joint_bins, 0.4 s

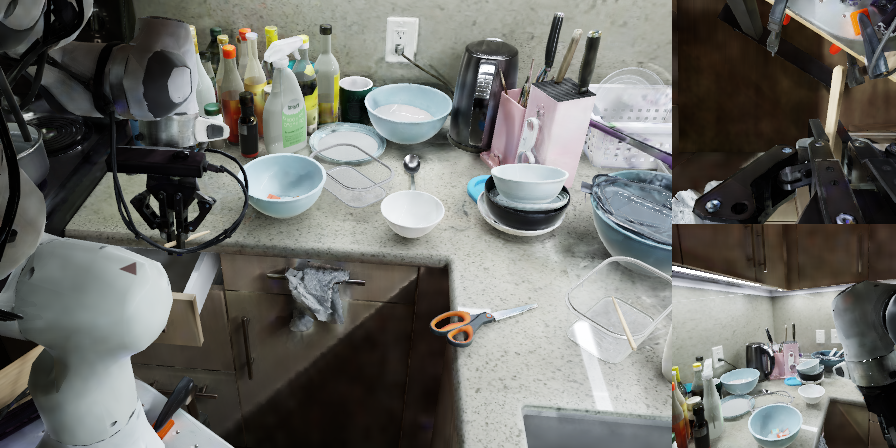R joints 23 -22 5 -157 2 120 -4, 262 137 150, -26 -14 -95, -52 86 1, 7. Camera -208 -515 766, 65 47 -60, 58 -81 0

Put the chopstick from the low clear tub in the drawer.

139 145 141 127 140 141 146 1
